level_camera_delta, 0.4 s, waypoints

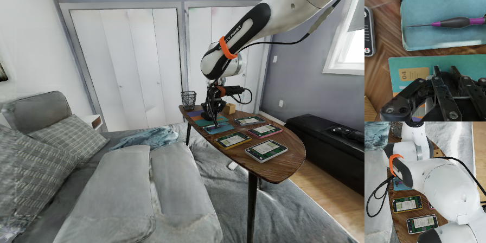R 146 301 670, -1 100 2, -96 -1 -29, 22. Camera 327, -2 42 91, 100 5 0

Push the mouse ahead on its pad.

R494505520498498498500
